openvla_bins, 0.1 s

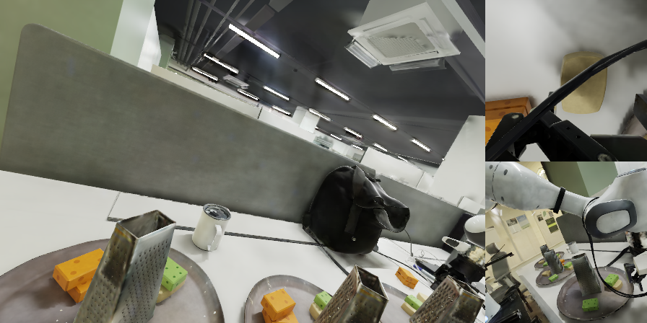R 699 480 684, -49 85 20, -37 0 -93, 81. Camera 346, 36 -92 -16

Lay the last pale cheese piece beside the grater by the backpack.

128 128 128 128 128 128 230
